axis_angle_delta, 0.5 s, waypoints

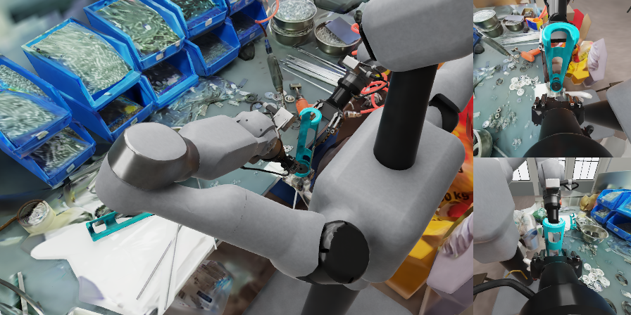R 238 -156 177, 13 81 -58, 99 -16 0, 52. L 253 -101 115, -7 -53 -85, -99 15 -1, 54. Camera -71 542 1016, 39 -49 -78, -78 -62 0

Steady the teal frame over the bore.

right position: 0.0 0.0 0.0; gripper: 3.8
left position: -0.5 0.2 -0.1; rotation: 0.45 0.69 -0.57 0.7; gripper: 5.4
